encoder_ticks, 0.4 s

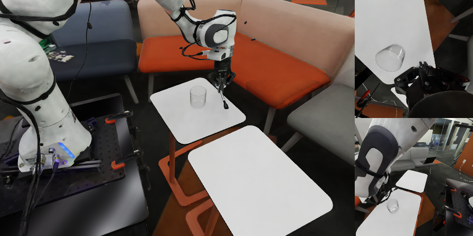R joints 27 59 -13 -83 4 134 118, 659 160 88, -6 -16 -99, 97 -23 -2, 10. Camera 221 -540 703, 21 68 -70, 94 -34 -5
2352,2714,1898,1102,2094,3575,3393,10

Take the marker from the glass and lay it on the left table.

2358,2823,1887,1209,2096,3561,3465,0
